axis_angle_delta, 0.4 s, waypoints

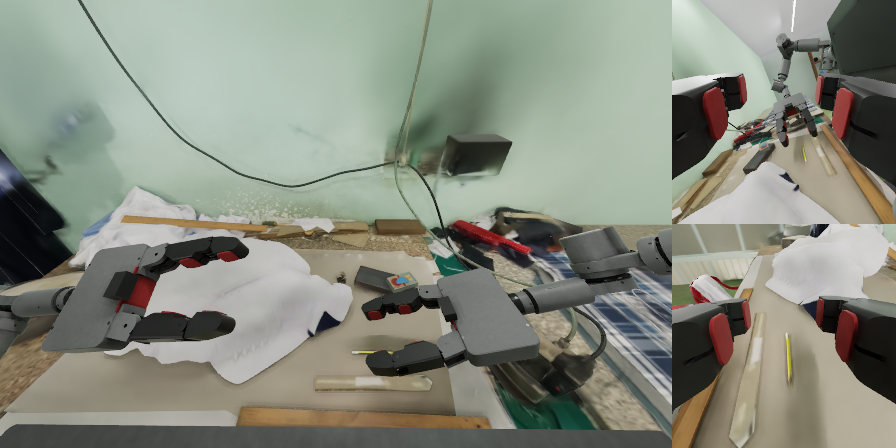R 409 -81 93, 1 92 -40, 100 -2 -3, 106. L 386 180 297, -2 -98 18, -91 -5 -41, 106. Base. Camera 131 -1 597, 82 1 -58, 1 -100 0

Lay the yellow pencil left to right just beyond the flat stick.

right position: -0.9 -7.5 5.7; rotation: -0.95 -0.30 0.06 3.0; gripper: 10.6
left position: 0.0 0.0 0.0
base: 0.0 0.0 0.0
